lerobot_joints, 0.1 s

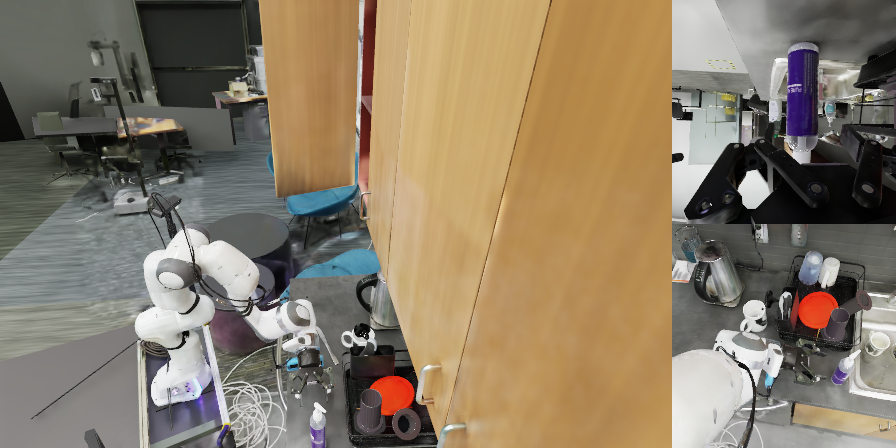R joints -89 10 60 -140 -94 108 143, 334 -431 122, -25 -89 -37, 96 -27 -1, 76. Camera 81 -1112 1205, 37 77 -51, 90 -43 0
{"j1.pos": -88.9, "j2.pos": 10.0, "j3.pos": 59.6, "j4.pos": -140.3, "j5.pos": -94.3, "j6.pos": 107.9, "j7.pos": 142.6, "grip.pos": 86}

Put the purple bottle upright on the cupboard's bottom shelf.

{"j1.pos": -90.0, "j2.pos": 15.2, "j3.pos": 55.7, "j4.pos": -137.6, "j5.pos": -100.5, "j6.pos": 108.3, "j7.pos": 142.5, "grip.pos": 86}
